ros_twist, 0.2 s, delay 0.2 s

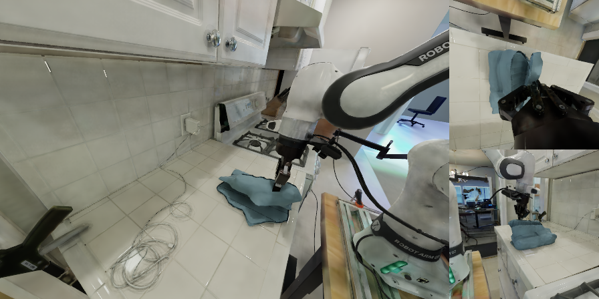R 361 100 132, -1 23 -97, -16 96 23, 7. Camera 361 480 455, 39 -77 -51, -87 -49 7

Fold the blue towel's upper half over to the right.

twist: {linear: {x: 0.000, y: -0.002, z: 0.000}, angular: {x: -0.01, y: 0.01, z: -0.01}}
gripper: {position: 0.000}
